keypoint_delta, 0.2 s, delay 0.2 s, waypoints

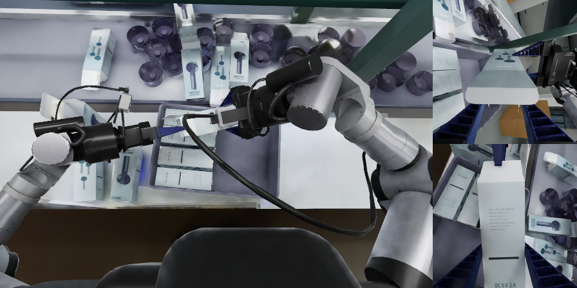R 42 632 237, -56 82 10, -24 -29 93, 61. L -77 628 203, 91 26 33, 34 -92 -20, 54. Camera 884, 3 97 25, 100 -3 0

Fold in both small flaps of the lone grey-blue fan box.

R500500500500499504501501495 L508503503496509501503489497
